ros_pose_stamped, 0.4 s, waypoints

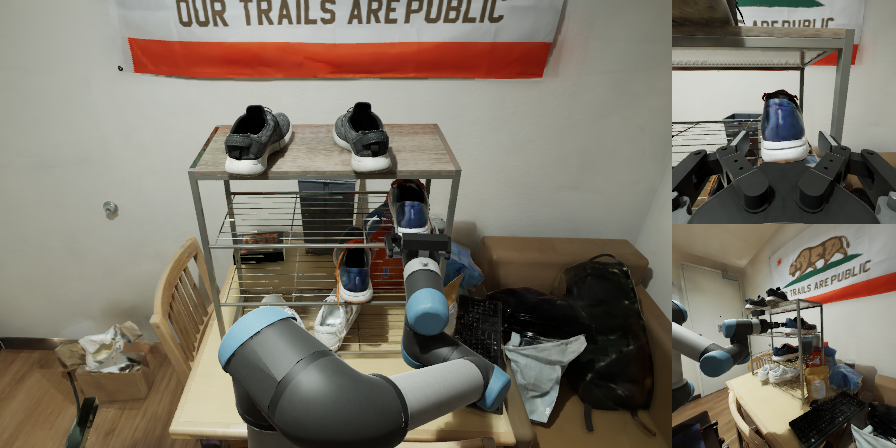R 595 -213 499, 100 -8 0, -8 -100 0, 85. Camera -298 -15 1090, 84 -1 -54, -1 -100 0
pose: {position: {x: 0.5946, y: -0.2134, z: 0.4990}, orientation: {x: 0.708, y: -0.030, z: 0.705, w: 0.027}}
gripper: {position: 0.0849}

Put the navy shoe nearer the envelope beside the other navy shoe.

pose: {position: {x: 0.6935, y: -0.2204, z: 0.4958}, orientation: {x: 0.708, y: -0.030, z: 0.705, w: 0.026}}
gripper: {position: 0.0850}
